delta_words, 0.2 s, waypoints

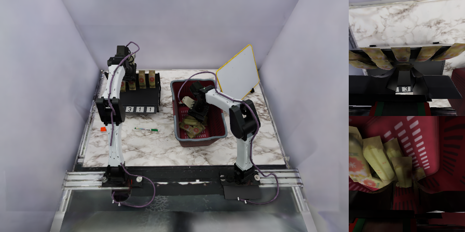R 163 914 522, -13 99 7, 37 -2 93, 51. L -258 815 727, 4 85 53, 100 -1 -5, 31. Camera 957, 0 87 50, 100 0 0

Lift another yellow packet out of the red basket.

R right 2 down 5 near 1 tipaway 0 close 9 L left 2 down 10 away 1 tipnear 2 tipright 1 close 5
